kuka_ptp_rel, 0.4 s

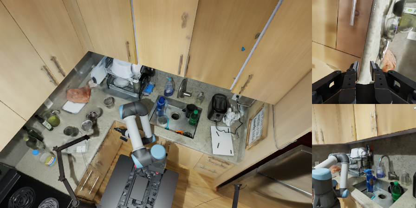R joints -144 -12 130 -269 -51 -122, 197 499 177, 18 91 -37, -15 40 90, 23. Camera -444 -110 1876, 52 15 -84, 28 -96 0

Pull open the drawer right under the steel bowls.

PTP_REL {A1 7.31, A2 8.73, A3 -12.95, A4 -1.69, A5 3.04, A6 11.52}
GRIP(23.1)
